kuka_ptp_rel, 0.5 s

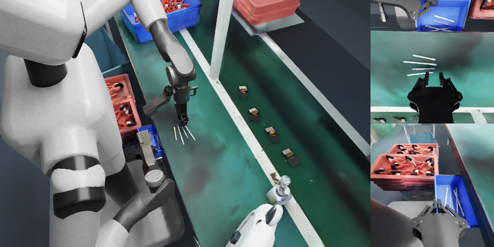R joints -25 25 -31 -112 -18 6 52, 137 64 -52, 1 87 -49, 100 -2 0, 3. L joints -99 27 118 -110 3 -9 -65, 307 64 37, -1 0 -100, 2 100 0, 28. Camera 128 -433 817, 20 51 -83, 93 -37 0

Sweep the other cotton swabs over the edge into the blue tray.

R: PTP_REL {A1 -2.75, A2 4.97, A3 5.41, A4 -0.77, A5 4.63, A6 -4.17, A7 1.43}
R: GRIP(0.0)
L: PTP_REL {A1 2.98, A2 -7.05, A3 1.43, A4 9.96, A5 0.21, A6 -2.31, A7 2.72}
L: GRIP(28.8)
